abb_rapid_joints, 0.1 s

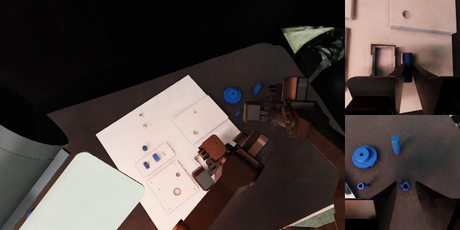R joints -24 98 54 -14 0 0, 367 -411 49, 48 -21 -85, -40 -92 0, 32. L joints -64 140 117 -51 -21 -79, 292 -201 32, 44 -7 -90, 27 -94 21, 11. Camera 151 -6 778, 39 -14 -91, -36 -93 -1
T_ROB_R: MoveAbsJ [-23.6,98.1,53.9,-13.9,0.1,0.1], vmax, fine, tool0;
T_ROB_R: g_MoveTo 31.8;
T_ROB_L: MoveAbsJ [-63.5,139.9,116.7,-50.7,-21.3,-79.2], vmax, fine, tool0;
T_ROB_L: g_MoveTo 10.8;

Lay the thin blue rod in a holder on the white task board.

T_ROB_R: g_MoveTo 31.7;
T_ROB_L: MoveAbsJ [-63.6,139.8,116.4,-50.4,-21.3,-79.3], vmax, fine, tool0;
T_ROB_L: g_MoveTo 25.1;
